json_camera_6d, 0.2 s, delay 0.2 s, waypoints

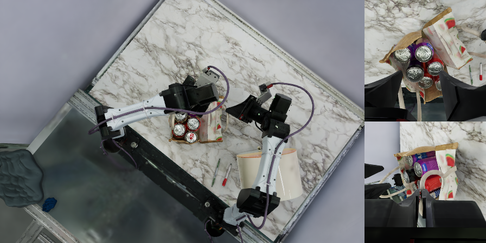R 192 -48 1018, -66 -46 60, 57 21 79, 8. L 45 -75 981, 29 -22 93, 81 58 -12, 70. Camera 1204, 0 -8 -100
{"right": {"position": [0.192, -0.048, 1.018], "rotation": [0.492, -0.861, -0.126, 0.571, 0.210, 0.794], "gripper": 0.008}, "left": {"position": [0.045, -0.075, 0.981], "rotation": [0.514, -0.784, -0.348, 0.806, 0.581, -0.118], "gripper": 0.070}}

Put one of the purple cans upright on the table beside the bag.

{"right": {"position": [0.185, -0.045, 1.001], "rotation": [0.449, -0.878, -0.164, 0.557, 0.132, 0.820], "gripper": 0.000}, "left": {"position": [0.059, -0.059, 1.037], "rotation": [0.530, -0.775, -0.345, 0.800, 0.592, -0.102], "gripper": 0.070}}
